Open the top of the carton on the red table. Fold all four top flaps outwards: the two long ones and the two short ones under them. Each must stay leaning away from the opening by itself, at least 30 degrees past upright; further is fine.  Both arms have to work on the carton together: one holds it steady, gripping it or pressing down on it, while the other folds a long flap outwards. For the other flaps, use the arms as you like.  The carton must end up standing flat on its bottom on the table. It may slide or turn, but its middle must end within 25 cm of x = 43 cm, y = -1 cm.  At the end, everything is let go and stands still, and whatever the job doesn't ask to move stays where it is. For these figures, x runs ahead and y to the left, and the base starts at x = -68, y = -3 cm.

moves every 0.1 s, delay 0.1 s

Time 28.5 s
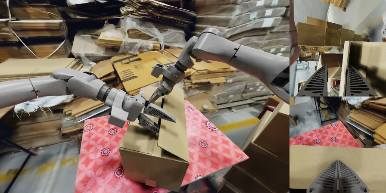C534 R506599381449585513519497598000e598545310 L526580323589541481458591500059e392527290 E500533

L540463489498503495500
L546471487498503495500e518506522
L551486485497503497500e522513525
L554499483496503499500
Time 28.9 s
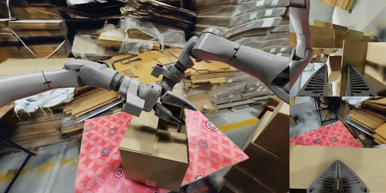C534 R506599381449585513519497598000e598545310 L541568321591536478463593500059e397527296 E500533

L553510483496502500500
L550519484497501500500
L540527488496499502500
L531529491495497503500
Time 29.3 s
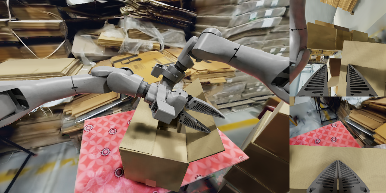C534 R506599381449585513519497598000e598545310 L561574316590536476462592495059e407532305 E500533

L504500498497497502500e498507498
L480469502497497500500e479492487
L482475504
L493493503
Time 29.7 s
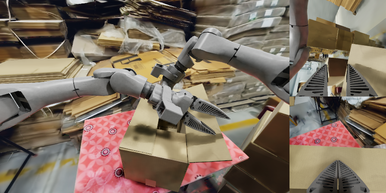C534 R506599381449585513519497598000e598545310 L562572315590536478461591489059e407534305 E500533

R502501501
R502501501
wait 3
R501501501
R501501501
R501501501
R504479502502500500500 L497500502499499500460
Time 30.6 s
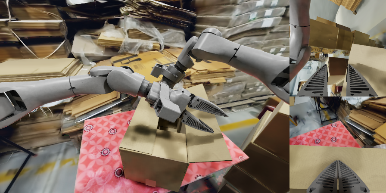C534 R506599381449585513519497598000e598543311 L561571316591536479461591489059e405533304 E500533

R507457503 L493501504498498501460
R509443503504500500500 L489501506497497503460
R511441503505501499500 L488501506496495504484
R522458498505501496500 L486500512492489507500
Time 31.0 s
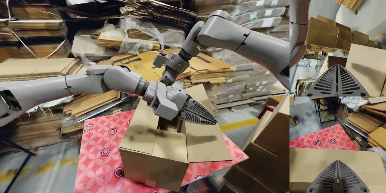C534 R509584381449585516519493598000e600537311 L558571317590538480459590484001e403531302 E500533

R533474496505500493500e520468489 L484501517488484510500
R539501488500501492500e524478484 L488504520489483510500
R538511485498502494500 L493506519490485509500
R530531481494502496500 L496506514491489508500
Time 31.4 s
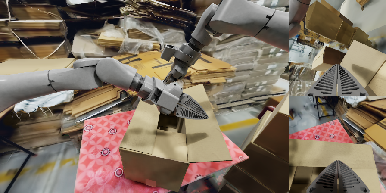C534 R523580377458589518519490598000e607529307 L553571324588548494454579458000e398526298 E500533

R523542480490503497500 L498506511493492506500
R512529487493502498500e505503496 L500504506497496503500
R504509495e503497498 L500502501
R501495503 L500502498
